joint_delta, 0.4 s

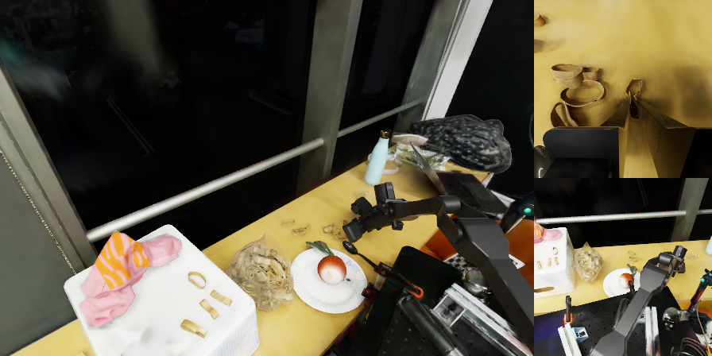R joints -42 169 124 -10 -21 -28, 506 -369 16, 64 -9 -77, -12 -99 1, 10. Camera 230 356 698, 58 -59 -56, -70 -72 3

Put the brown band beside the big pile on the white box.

R492425409513496493490
